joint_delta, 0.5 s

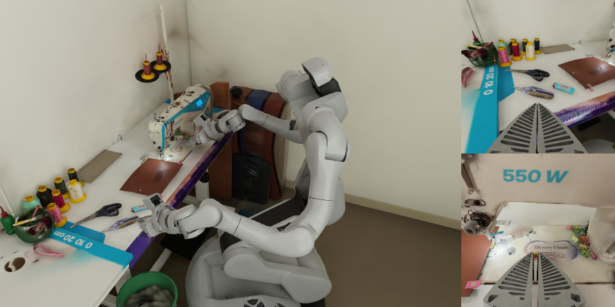R joints -100 -9 27 -143 48 -58 -39, 287 -484 44, 69 -42 -59, -52 -85 0, 7. L joints 55 32 11 -108 -10 51 -48, 477 87 95, 52 -64 -56, -78 -63 0, 0. Base. Camera 307 1094 1057, -13 -81 -56, -99 16 0

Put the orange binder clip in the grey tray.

R395501608468534523593493 B500500500
